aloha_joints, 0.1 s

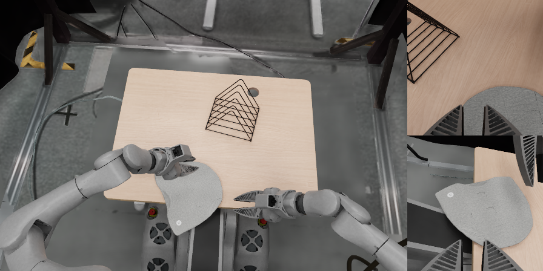R joints -108 -87 4 -132 34 -14 43, 351 -97 124, 14 68 -72, 98 1 20, 26. L joints 52 61 38 -133 -42 65 -26, 483 65 128, 33 -50 -80, -91 -40 -13, 25. Camera 10 12 1300, 45 2 -89, 7 -100 2
[0.909, 1.070, 0.660, -2.321, -0.738, 1.134, -0.446, 0.21, -1.889, -1.524, 0.076, -2.305, 0.590, -0.249, 0.747, 0.21]

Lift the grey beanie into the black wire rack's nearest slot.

[0.672, 1.025, 0.890, -2.226, -0.618, 1.102, -0.599, 0.21, -1.273, -1.272, -0.392, -2.286, 0.299, -0.346, 1.097, 0.21]
